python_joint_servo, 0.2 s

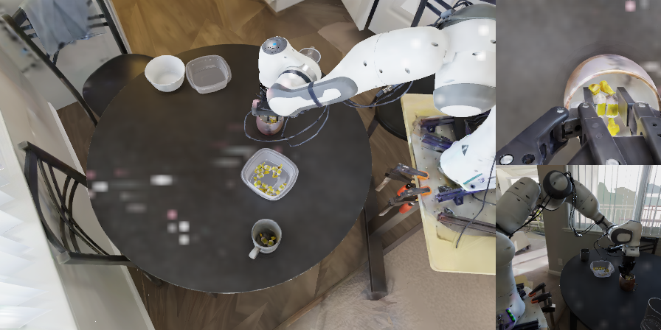R joints 18 46 -34 -96 30 131 63, 648 -140 94, -4 -3 -100, 100 -2 -4, 28. Camera 680 552 1053, 4 -46 -89, -100 -7 -1
arm.servo_j([0.313, 0.807, -0.595, -1.679, 0.522, 2.286, 1.101])
arm.gripper.move(0.028)

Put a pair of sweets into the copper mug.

arm.servo_j([0.279, 0.821, -0.558, -1.677, 0.563, 2.333, 1.049])
arm.gripper.move(0.000)
